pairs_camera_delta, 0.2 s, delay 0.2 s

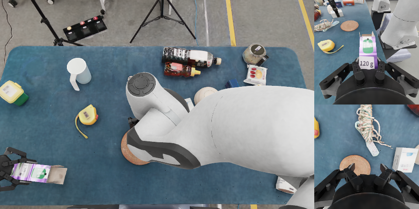R -29 69 795, 3 36 93, 94 -32 10, 85. L -435 231 707, 67 35 65, -10 92 -38, 52. Camera 844, 1 -36 -93

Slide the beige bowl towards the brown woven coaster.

R: position x=+54 y=-34 z=+4 rotation rx=+0.0 ry=+0.0 rz=+0.0 grip=-1 | L: position x=+56 y=-4 z=+37 rotation rx=+1.2 ry=-6.7 rz=+0.2 grip=-40
